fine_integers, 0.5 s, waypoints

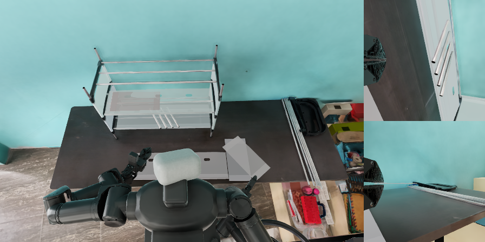R 191 -438 114, 76 -64 -12, -8 9 -99, 2. L 390 180 112, 82 -40 -41, -43 -90 0, 0. Camera -129 -34 1360, 50 0 -87, -3 -100 -2
19066,-43840,11361,-8363,18184,-16036,174,38967,17978,11197,23893,-5445,15487,0

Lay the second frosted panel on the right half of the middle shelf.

22815,-31498,18780,-12100,14195,-11839,0,38969,17999,11194,23887,-5452,15483,0
